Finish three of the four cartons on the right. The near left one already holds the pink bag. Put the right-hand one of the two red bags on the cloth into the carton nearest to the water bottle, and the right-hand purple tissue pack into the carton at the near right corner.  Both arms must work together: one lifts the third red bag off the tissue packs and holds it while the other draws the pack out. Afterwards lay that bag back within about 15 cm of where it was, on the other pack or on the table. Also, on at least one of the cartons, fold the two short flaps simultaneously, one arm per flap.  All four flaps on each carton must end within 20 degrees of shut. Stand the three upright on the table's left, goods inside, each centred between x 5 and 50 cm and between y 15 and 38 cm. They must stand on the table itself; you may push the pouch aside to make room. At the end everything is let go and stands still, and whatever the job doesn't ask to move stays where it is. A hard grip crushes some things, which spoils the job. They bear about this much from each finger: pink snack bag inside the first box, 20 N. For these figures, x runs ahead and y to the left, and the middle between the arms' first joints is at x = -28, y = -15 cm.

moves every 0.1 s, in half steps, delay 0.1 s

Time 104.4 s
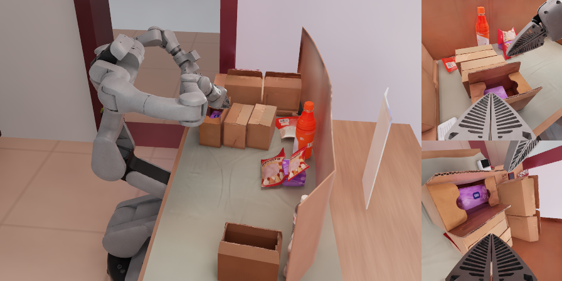C534 R519756707541567562536426556000e479695571 L491758739561569461445500416000e358705763

R530546495 L442526508
R490534505 L488534499
R457528512 L525540491e518504520
R439520516 L551524489e540510540
R437512516 L561508484
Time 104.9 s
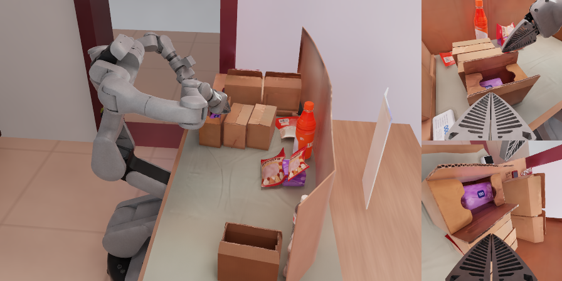C534 R518764708542567561537426556000e479699572 L488765739561569461446501416000e354705758

R441514516 L562504480
R445520515 L563508482
R465530510 L541520488
R480536506 L520528494
R492540503 L508536501
